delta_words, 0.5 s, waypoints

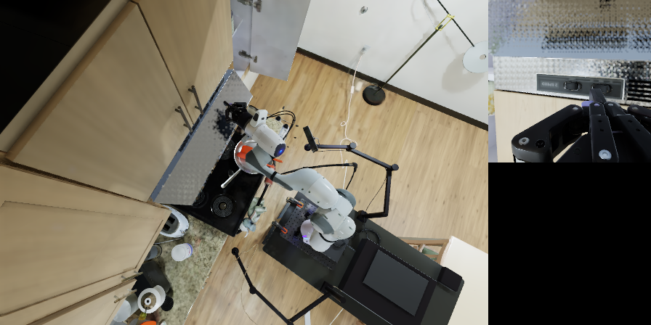R -83 1031 559, -68 18 71, -72 1 -69, 0. Camera 1961, 0 97 26, 100 0 0

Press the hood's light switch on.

R left 36 up 2 away 16 tipaway 0 close 1
